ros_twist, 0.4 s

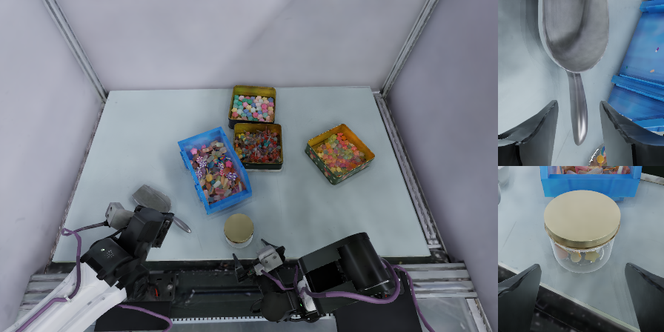R 87 4 55, 90 43 -6, 43 -90 0, 83. L 171 242 66, 74 6 -67, 62 -46 63, 40. Camera -142 16 859, 53 -2 -85, -3 -100 1

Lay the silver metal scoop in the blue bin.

right_twist: {linear: {x: 0.000, y: 0.000, z: 0.000}, angular: {x: 0.00, y: 0.00, z: 0.00}}
right_gripper: {position: 0.084}
left_twist: {linear: {x: 0.014, y: -0.002, z: -0.028}, angular: {x: 0.41, y: 0.49, z: 0.01}}
left_gripper: {position: 0.038}
